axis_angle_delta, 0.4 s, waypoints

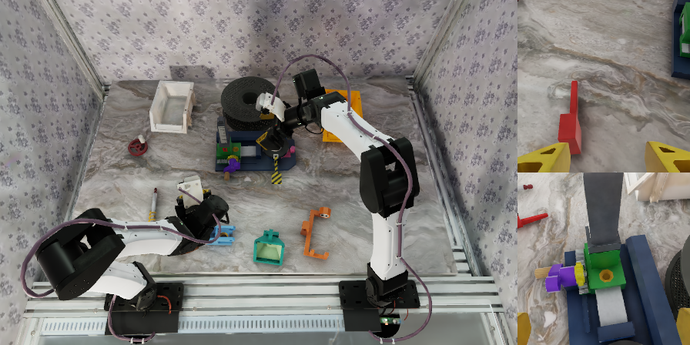R 425 -9 165, 12 80 -59, 99 -15 1, 80. L 271 188 56, 84 20 -50, 23 -97 0, 38. Camera -161 -6 947, 49 1 -87, -1 -100 -1

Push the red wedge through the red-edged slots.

right position: 0.0 0.0 0.0; rotation: 0.55 0.72 0.43 0.1; gripper: 8.0
left position: -1.7 1.6 -0.4; rotation: 0.37 -0.17 0.91 3.1; gripper: 3.2
